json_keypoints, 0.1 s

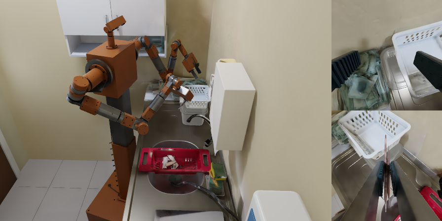R 426 152 419, 22 58 -79, 91 -40 -4, 10. L 412 512 428, 58 0 -81, 0 -100 0, 88. Camera 785 -1243 1306, -28 78 -56, 94 34 0
{"right": {"points": [399.8, 82.7, 513.4, 411.9, 158.2, 419.7, 439.6, 146.0, 418.4]}, "left": {"points": [342.1, 511.9, 525.5, 412.0, 458.4, 427.7, 412.0, 566.4, 428.2]}}

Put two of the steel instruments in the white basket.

{"right": {"points": [405.5, 136.7, 526.4, 418.8, 214.5, 435.4, 437.7, 207.9, 434.8]}, "left": {"points": [342.2, 512.0, 525.3, 412.0, 458.4, 427.5, 412.0, 566.4, 428.0]}}
